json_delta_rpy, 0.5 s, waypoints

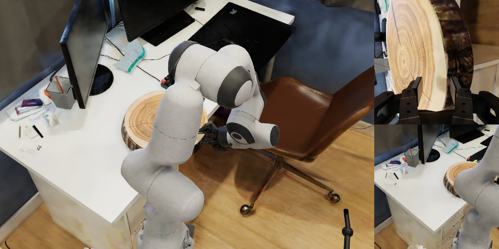R 418 -60 84, 34 75 -57, -23 -52 -82, 37. Camera -575 -172 1304, 64 11 -76, 18 -98 0

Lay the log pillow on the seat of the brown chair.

{"arm": {"position": {"x": 7.7, "y": 10.8, "z": -46.5}, "rotation": {"roll": 15.1, "pitch": -7.0, "yaw": -0.6}, "grip": 1.00}}
